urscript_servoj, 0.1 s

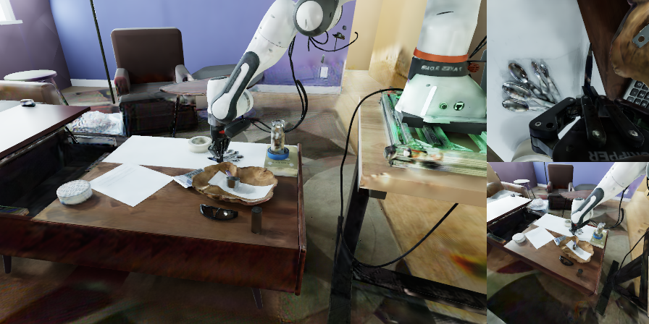R joints -6 91 -2 -58 6 152 0, 661 -86 35, 2 1 -100, 20 98 1, 8. Camera 198 890 621, 30 -82 -48, -94 -34 0
servoj([-0.1019, 1.5934, -0.0341, -1.0130, 0.0979, 2.6466, -0.0033])
rq_move(233)

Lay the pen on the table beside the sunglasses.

servoj([-0.0677, 1.3416, -0.0413, -1.3231, 0.1076, 2.6864, 0.0276])
rq_move(255)
